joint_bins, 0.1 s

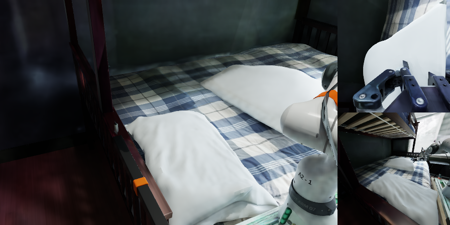R joints -63 70 -3 -58 102 123 125, 525 -715 181, 96 -13 -23, -26 -26 -93, 22. Camera -380 644 856, 78 -37 -50, -43 -90 0

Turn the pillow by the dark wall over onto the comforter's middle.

128 130 128 131 128 129 129 1
